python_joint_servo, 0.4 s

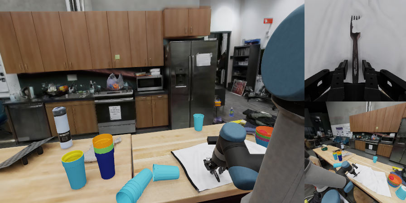R joints -200 -101 158 -174 -90 -1, 357 18 30, 42 -14 -90, -32 -95 0, 29. Camera -152 428 540, 93 -24 -27, -26 -96 -6
arm.servo_j([-3.483, -1.755, 2.760, -3.031, -1.563, -0.017])
arm.gripper.move(0.029)

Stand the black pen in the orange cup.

arm.servo_j([-3.485, -1.731, 2.766, -3.062, -1.561, -0.017])
